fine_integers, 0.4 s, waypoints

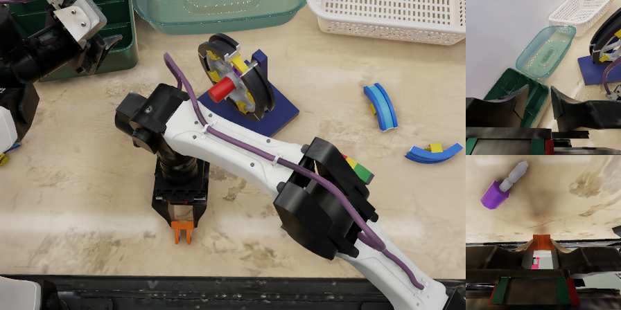R 171 93 34, -28 -1 -96, -1 -100 1, 38. L 453 216 189, 72 -65 -23, -69 -63 -36, 50. Camera -2 -2 848, 33 1 -94, 1 -100 -1
17057,9261,3445,30985,-149,-4468,3777,45313,21629,18942,19530,-12244,17954,4969

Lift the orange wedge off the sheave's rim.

17177,9368,1965,31061,-39,-4162,2424,45311,21629,18954,19529,-12245,17957,5030
